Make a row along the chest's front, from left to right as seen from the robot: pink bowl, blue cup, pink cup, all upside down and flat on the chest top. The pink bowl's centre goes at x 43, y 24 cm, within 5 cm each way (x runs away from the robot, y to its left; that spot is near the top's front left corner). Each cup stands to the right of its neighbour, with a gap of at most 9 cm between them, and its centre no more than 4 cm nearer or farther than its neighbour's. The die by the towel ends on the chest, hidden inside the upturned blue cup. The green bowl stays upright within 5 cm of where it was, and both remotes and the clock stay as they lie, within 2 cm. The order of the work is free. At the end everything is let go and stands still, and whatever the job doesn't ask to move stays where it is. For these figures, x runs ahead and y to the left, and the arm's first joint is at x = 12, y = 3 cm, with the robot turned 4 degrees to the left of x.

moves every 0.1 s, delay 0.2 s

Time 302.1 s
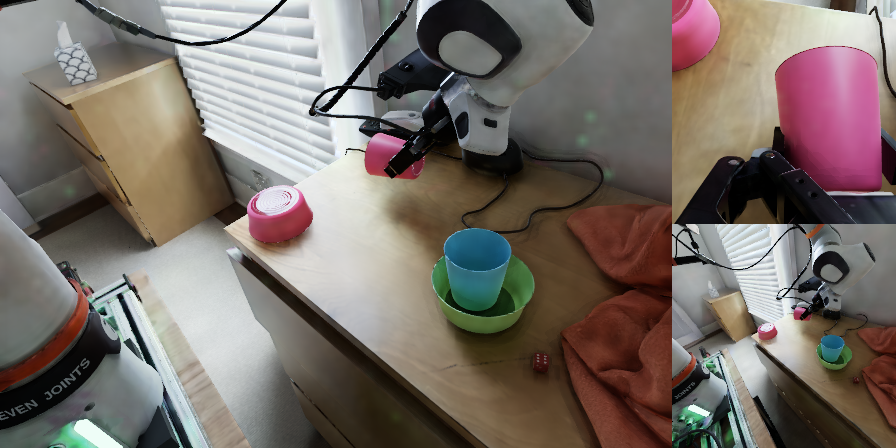C538 R512591410449576540562500579065e465461348

R502503497
hold
R500499502
hold
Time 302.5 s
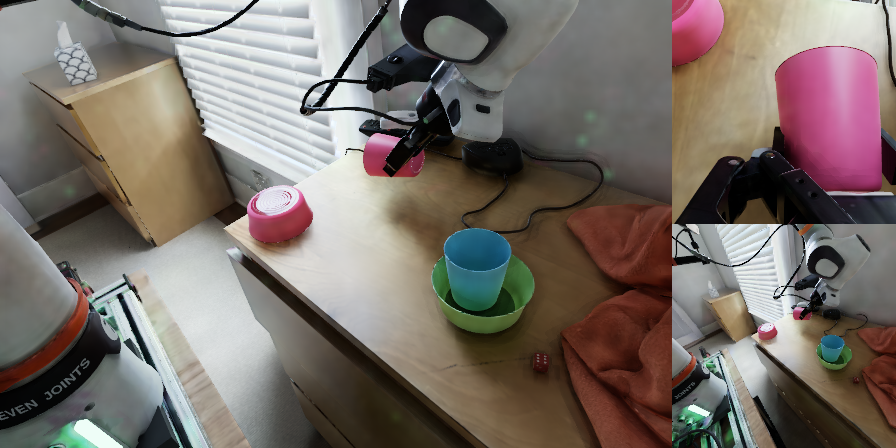C538 R512591409452579537562501579065e462458348

hold
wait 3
R498500490494500497490
R496499480488501494490
R492496474484500491490
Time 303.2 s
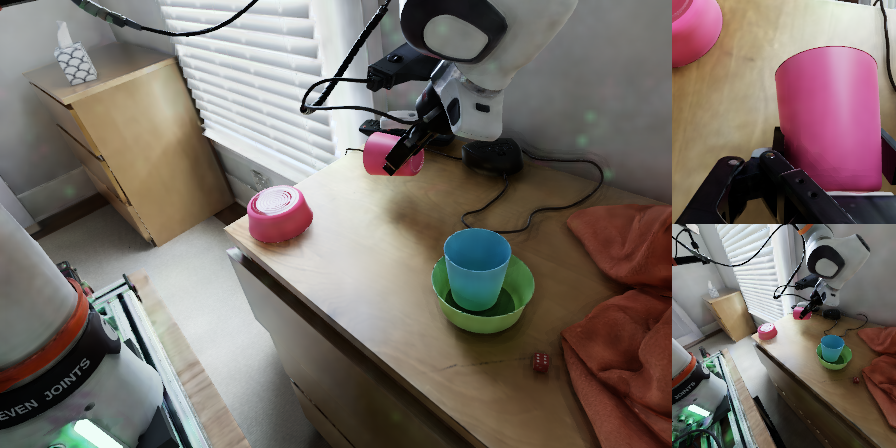C538 R512591409452580537562501579065e461457348

R491494473483500491490
R492497469482501490490
R493498468483501490490
R491496468484501489490
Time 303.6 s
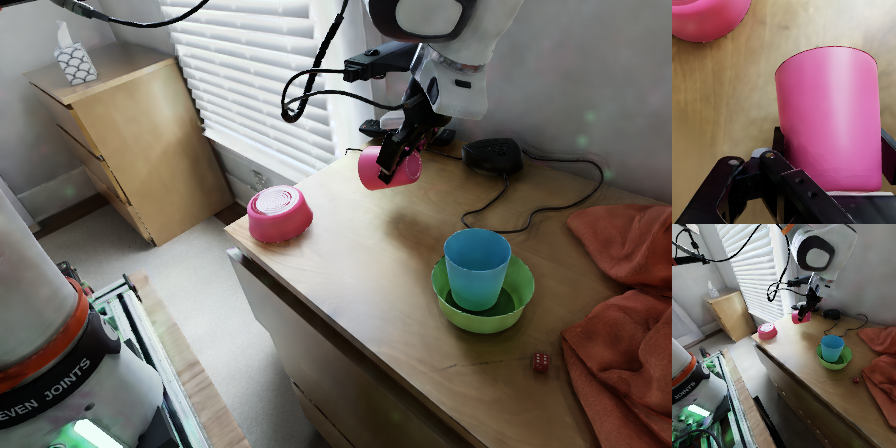C538 R509590399462591518563511577065e453451346

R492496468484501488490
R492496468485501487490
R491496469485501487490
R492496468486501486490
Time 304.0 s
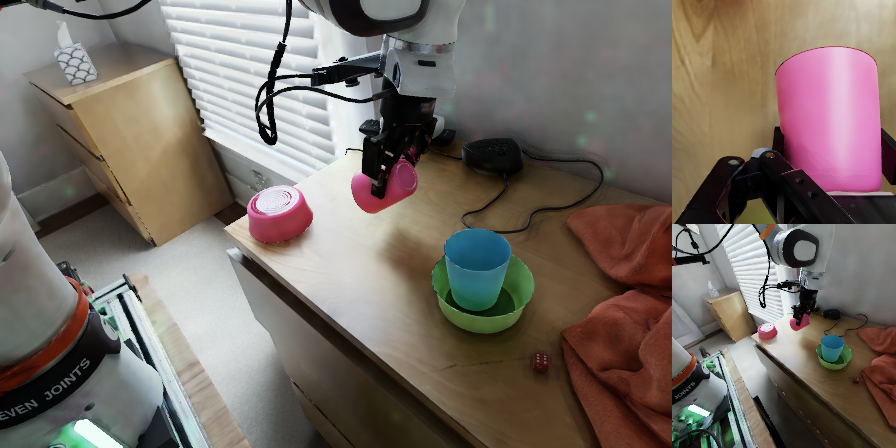C538 R507589387475597498566518573065e445446343

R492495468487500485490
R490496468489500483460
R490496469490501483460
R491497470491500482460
